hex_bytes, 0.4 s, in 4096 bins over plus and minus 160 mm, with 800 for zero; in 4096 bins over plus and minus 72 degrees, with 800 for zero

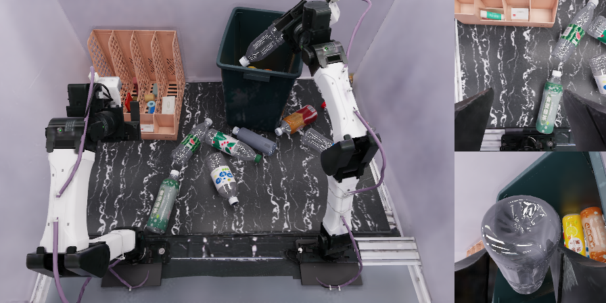R 172 539 759, -10 27 96, 66 74 -14, 56. L -295 632 443, -1 71 70, 100 0 1, 88. Camera 947, 0 86 51, 100 0 0

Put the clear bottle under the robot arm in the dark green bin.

42F9A894482A68F527D4C800800800800800800000
